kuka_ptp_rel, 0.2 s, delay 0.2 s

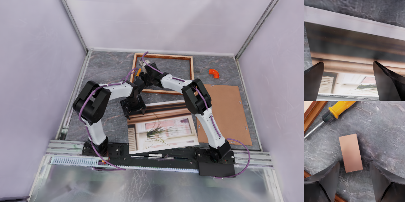R joints 41 141 107 -10 5 3, 468 93 19, 59 42 -69, 58 -81 1, 50. L joints -30 103 57 -45 0 -55, 219 143 15, -2 0 -100, 42 -91 -1, 80. Camera -166 33 910, 48 2 -88, 6 -100 1

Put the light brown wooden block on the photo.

R: PTP_REL {A1 -0.32, A2 0.66, A3 1.11, A4 0.11, A5 -2.24, A6 -1.96}
R: GRIP(50.1)
